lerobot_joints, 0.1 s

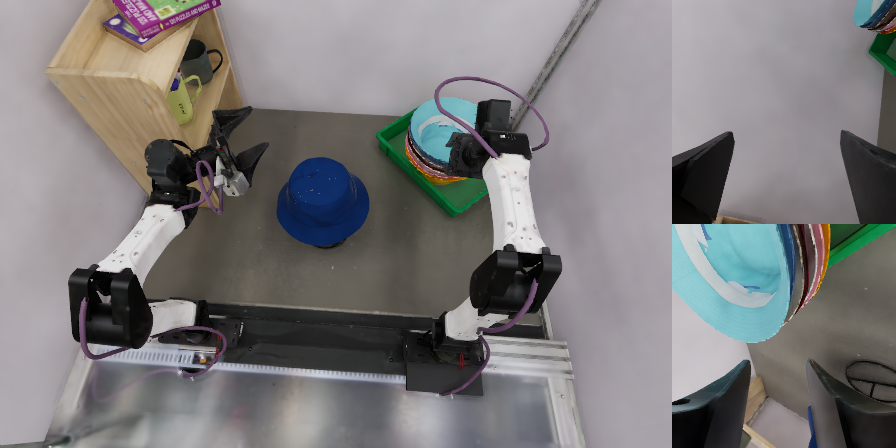R joints -1 91 93 -57 4 93, 416 -292 252, 56 -7 -83, -83 7 -56, 45. L joints -3 71 47 40 60 61, 364 160 366, 45 -88 13, -18 -23 -96, 86. Camera -164 -47 958, 47 3 -88, 7 -100 0
{"right_j1.pos": -1.4, "right_j2.pos": 91.2, "right_j3.pos": 93.0, "right_j4.pos": -56.7, "right_j5.pos": 3.5, "right_j6.pos": 92.5, "right_grip.pos": 52, "left_j1.pos": -2.7, "left_j2.pos": 70.8, "left_j3.pos": 47.1, "left_j4.pos": 40.0, "left_j5.pos": 59.9, "left_j6.pos": 60.9, "left_grip.pos": 100}

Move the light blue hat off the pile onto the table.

{"right_j1.pos": -2.4, "right_j2.pos": 96.1, "right_j3.pos": 89.8, "right_j4.pos": -49.3, "right_j5.pos": 4.5, "right_j6.pos": 96.6, "right_grip.pos": 51, "left_j1.pos": -2.7, "left_j2.pos": 70.8, "left_j3.pos": 47.1, "left_j4.pos": 40.0, "left_j5.pos": 59.9, "left_j6.pos": 60.9, "left_grip.pos": 100}
